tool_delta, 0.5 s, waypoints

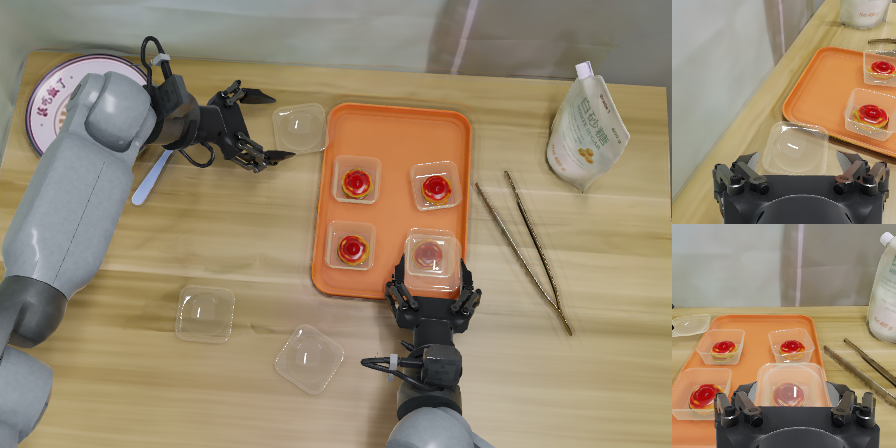R 131 1166 309, 7 50 86, 100 -1 -8, 78. L -78 1179 510, 70 67 25, 33 1 -94, 89. Camera 1223, 0 96 30, 100 0 0

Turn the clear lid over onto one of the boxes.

R491501534499500500511 L498500543500499499494
